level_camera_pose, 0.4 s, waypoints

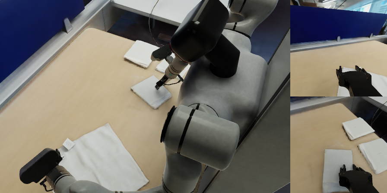R 76 857 715, -26 92 28, 76 2 65, 37. L -337 743 294, -61 57 55, 67 -1 74, 64. Camera 878, 0 80 60, 100 0 0
R519714429474592528576502565037 L416686324439557555567499574064

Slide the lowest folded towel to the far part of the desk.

R520715429475593528576500565033
